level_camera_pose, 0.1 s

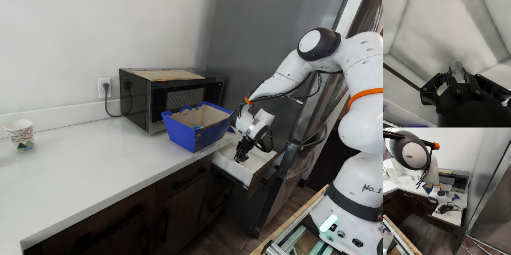R 345 599 905, -19 96 18, 0 18 -98, 35. Camera 496, 5 43 90, 99 -13 0
R586650476481596518500518402035

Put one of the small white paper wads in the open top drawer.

R586653478480596518499519402050
